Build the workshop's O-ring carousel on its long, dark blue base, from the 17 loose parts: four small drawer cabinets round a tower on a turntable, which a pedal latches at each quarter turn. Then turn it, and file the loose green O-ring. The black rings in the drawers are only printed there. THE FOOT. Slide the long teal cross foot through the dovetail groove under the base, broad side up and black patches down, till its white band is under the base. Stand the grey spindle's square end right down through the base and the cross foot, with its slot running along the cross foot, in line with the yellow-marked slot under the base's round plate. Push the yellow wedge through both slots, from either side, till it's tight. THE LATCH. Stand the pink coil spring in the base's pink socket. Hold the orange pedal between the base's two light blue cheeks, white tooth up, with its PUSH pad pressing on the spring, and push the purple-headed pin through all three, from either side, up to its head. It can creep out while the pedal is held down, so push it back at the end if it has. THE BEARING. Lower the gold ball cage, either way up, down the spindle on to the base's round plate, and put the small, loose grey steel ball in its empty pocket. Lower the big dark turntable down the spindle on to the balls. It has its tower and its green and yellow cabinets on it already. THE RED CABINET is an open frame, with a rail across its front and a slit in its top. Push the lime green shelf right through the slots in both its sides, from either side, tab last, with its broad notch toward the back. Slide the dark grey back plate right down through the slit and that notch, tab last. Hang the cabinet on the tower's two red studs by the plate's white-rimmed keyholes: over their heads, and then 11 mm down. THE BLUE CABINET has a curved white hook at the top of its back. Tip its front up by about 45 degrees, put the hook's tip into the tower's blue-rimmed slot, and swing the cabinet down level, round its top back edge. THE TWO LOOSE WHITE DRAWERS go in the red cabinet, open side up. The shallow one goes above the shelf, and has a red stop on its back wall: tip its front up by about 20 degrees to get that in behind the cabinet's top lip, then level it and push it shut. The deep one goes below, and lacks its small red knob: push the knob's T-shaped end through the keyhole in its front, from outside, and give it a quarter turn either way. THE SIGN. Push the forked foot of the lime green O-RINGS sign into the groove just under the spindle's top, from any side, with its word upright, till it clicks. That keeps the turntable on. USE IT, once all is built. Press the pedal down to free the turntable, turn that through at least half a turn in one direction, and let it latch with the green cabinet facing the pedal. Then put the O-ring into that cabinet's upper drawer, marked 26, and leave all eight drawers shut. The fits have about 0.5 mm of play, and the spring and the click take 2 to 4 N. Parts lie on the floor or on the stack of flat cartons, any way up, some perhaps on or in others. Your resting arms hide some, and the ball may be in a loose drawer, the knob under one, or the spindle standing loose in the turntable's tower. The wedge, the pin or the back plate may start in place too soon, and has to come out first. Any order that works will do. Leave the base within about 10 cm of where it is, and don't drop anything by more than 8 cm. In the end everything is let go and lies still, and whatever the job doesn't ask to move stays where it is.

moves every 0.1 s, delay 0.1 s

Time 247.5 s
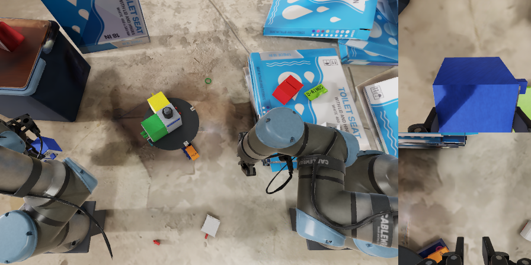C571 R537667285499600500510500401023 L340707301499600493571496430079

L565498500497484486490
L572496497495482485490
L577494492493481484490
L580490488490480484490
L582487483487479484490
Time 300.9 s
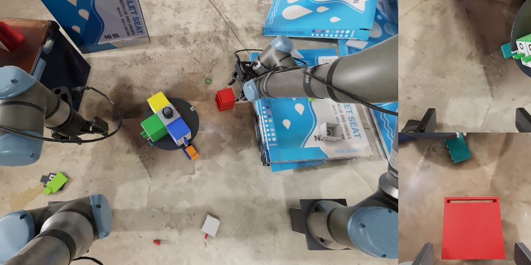C571 R540713374452587486472500596087 L413667302509599495596492526087

R496506499
R497506499
R496505499
R497504499
R497504499
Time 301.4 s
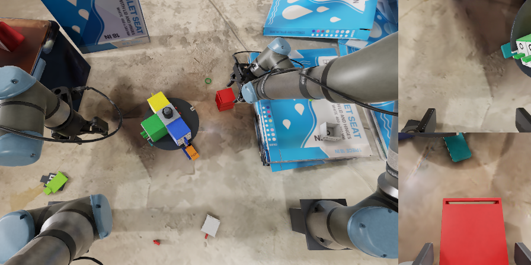C571 R539716374452587486472500596087 L413667302509599495596492526087

R497504499
R497503499
R497503499
R498502500
R498503500
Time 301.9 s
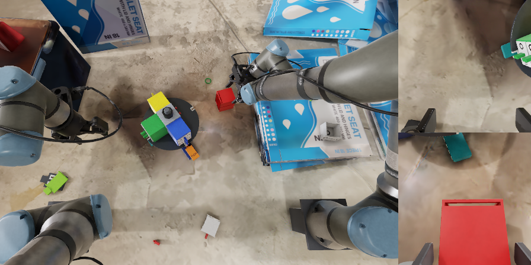C571 R538717374452587486472500596087 L413667302509599495596492526087

R498502500
R498503499
R498502499
R498503499
R498503499
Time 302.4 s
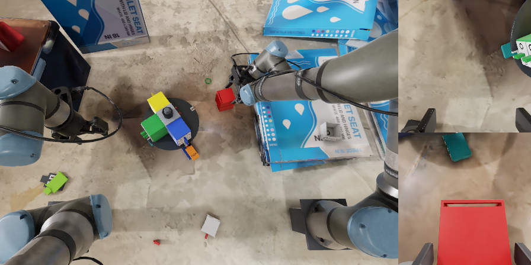C571 R538718374452587486472500596087 L413667302509599495596492526087

R498503499
R498502499
R498502499
R498502500
R498502500
